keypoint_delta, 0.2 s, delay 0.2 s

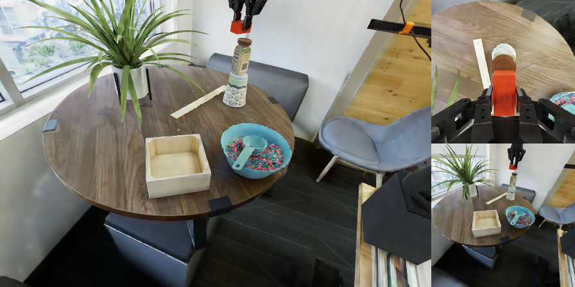R 91 134 676, 0 100 0, 69 0 -72, 28. Camera 403, 7 67 74, 99 -11 0

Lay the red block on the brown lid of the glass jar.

R522518521519500482482500520
